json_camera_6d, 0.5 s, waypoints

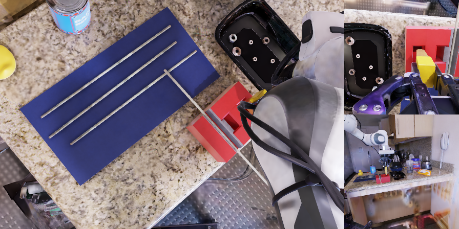R 166 -24 621, -19 12 97, -71 67 -22, 23. Camera 708, 19 -11 -98
{"arm": {"position": [0.166, -0.024, 0.621], "rotation": [0.675, 0.737, 0.044, -0.713, 0.666, -0.220], "gripper": 0.023}}

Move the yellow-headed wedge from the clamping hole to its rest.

{"arm": {"position": [0.160, -0.020, 0.639], "rotation": [0.670, 0.741, 0.046, -0.725, 0.666, -0.176], "gripper": 0.000}}
